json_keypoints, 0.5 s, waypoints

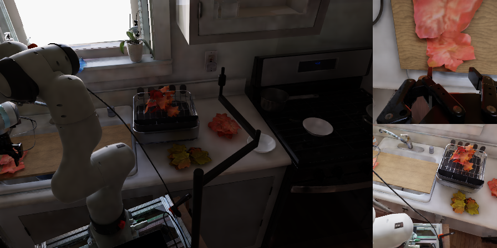R 423 318 78, -9 10 -99, -22 -97 -7, 65. Camera -635 10 936, 71 -35 -61, -44 -90 1
{"arm": {"points": [433.9, 306.9, 196.7, 431.9, 360.0, 81.0, 413.5, 276.8, 74.6]}}

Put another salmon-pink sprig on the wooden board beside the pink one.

{"arm": {"points": [431.4, 108.6, 276.8, 450.0, 155.1, 157.9, 394.2, 78.7, 156.9]}}
